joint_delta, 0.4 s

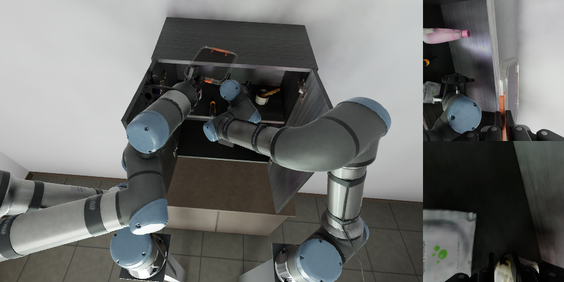R joints -51 -118 -99 -31 49 -32, 722 -91 395, 64 -33 -70, 62 -32 72, 22. L joints 20 -132 131 -150 -39 -114, 426 107 729, 92 -26 -31, 30 -8 95, 8. Camera -104 45 1180, 57 2 -82, 7 -100 2

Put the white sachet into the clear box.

R506481485539516487501 L500500500500500500492
